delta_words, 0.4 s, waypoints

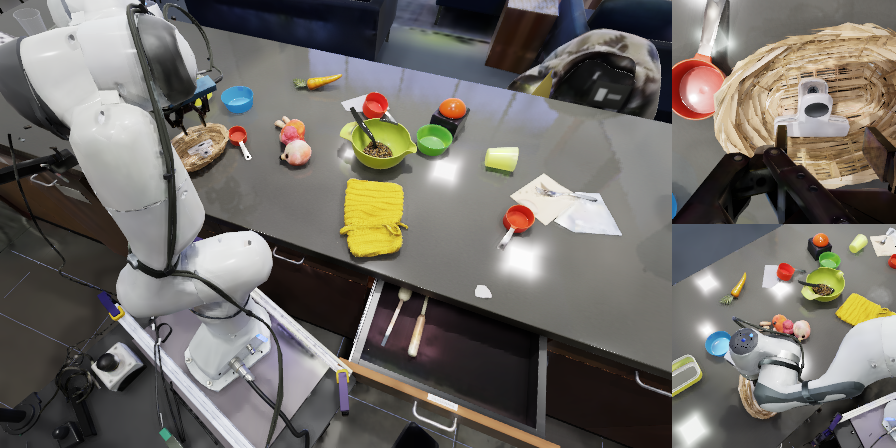R -440 678 807, 0 100 0, -76 0 -66, 60. Camera 796, 0 83 55, 100 0 0

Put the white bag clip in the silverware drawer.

R left 3 down 92 near 1 cw 1 open 1
